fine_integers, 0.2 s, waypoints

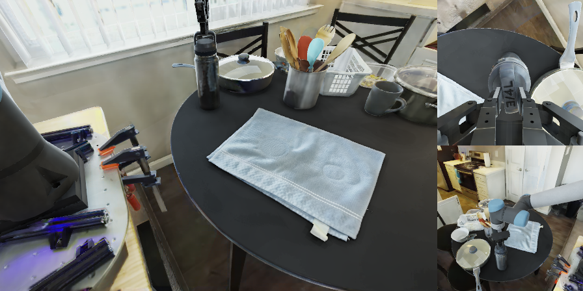R 517 295 290, 0 0 -100, 54 84 0, 23. Camera 206 -389 484, 32 65 -69, 88 -48 -4
51652,29450,28992,8900,30112,40,2299

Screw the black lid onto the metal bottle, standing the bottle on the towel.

51621,29445,27758,14826,27658,52,2297
